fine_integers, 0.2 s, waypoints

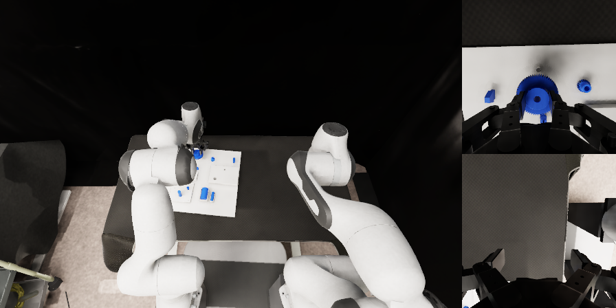R 320 -251 308, -3 1 -100, -100 1 3, 85. L 651 220 76, -1 2 -100, -11 -99 -2, 31. Camera -154 41 1202, 57 0 -82, 0 -100 0
32012,-25148,30811,21935,-22251,-388,8494,65103,22023,7604,-31207,1665,236,3073

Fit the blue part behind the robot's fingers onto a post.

32015,-25147,30813,21936,-22252,-387,8491,64361,22900,7634,-31357,1614,-48,41
